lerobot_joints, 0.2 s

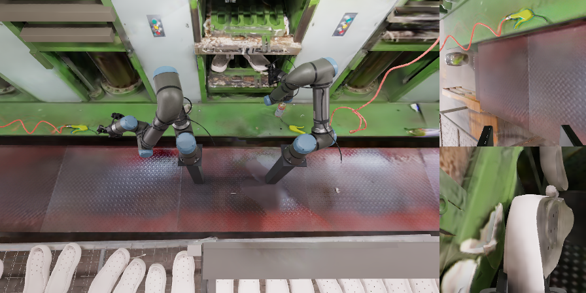R joints -70 -132 -119 49 98 -95, 683 -206 406, 81 47 -36, 30 20 93, 25. L joints 15 -90 -145 15 75 100, 72 881 481, 8 77 -63, -1 -63 -78, 61. Camera -500 153 1663, 38 0 -92, 0 -100 0
{"right_j1.pos": -69.6, "right_j2.pos": -132.0, "right_j3.pos": -119.2, "right_j4.pos": 49.2, "right_j5.pos": 97.7, "right_j6.pos": -94.8, "right_grip.pos": 28, "left_j1.pos": 15.1, "left_j2.pos": -90.2, "left_j3.pos": -145.1, "left_j4.pos": 15.4, "left_j5.pos": 74.9, "left_j6.pos": 100.2, "left_grip.pos": 70}

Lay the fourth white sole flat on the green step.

{"right_j1.pos": -69.6, "right_j2.pos": -130.5, "right_j3.pos": -119.4, "right_j4.pos": 47.9, "right_j5.pos": 97.7, "right_j6.pos": -94.8, "right_grip.pos": 1, "left_j1.pos": 15.1, "left_j2.pos": -90.2, "left_j3.pos": -145.1, "left_j4.pos": 15.4, "left_j5.pos": 74.9, "left_j6.pos": 100.2, "left_grip.pos": 70}
